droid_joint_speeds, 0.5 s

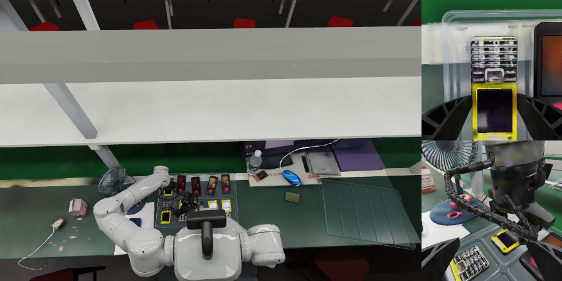R joints -90 -72 34 -100 12 16 -6, 326 171 104, 58 75 -34, 79 -61 -1, 80. L joints 33 -41 -3 -87 -123 40 50, 433 226 21, 16 -1 -99, -5 -100 0, 61. Camera -135 3 1391, 55 -4 -83, -6 -100 1

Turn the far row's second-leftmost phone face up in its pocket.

[0.00, 0.00, 0.00, 0.00, 0.00, 0.00, 0.00, 0.11, -0.05, 0.05, -0.02, -0.09, -0.09, 0.03, 0.09, 0.33]
